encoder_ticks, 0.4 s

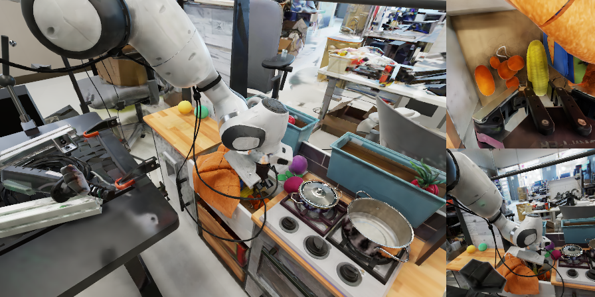R joints -16 83 -1 -63 16 145 -24, 661 -181 48, 2 13 -99, 8 99 13, 28. Camera 238 -545 633, 50 63 -60, 79 -62 1
1863,2995,2034,1330,2224,3699,1770,28

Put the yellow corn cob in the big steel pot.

1840,2840,2032,1180,2225,3687,1740,0
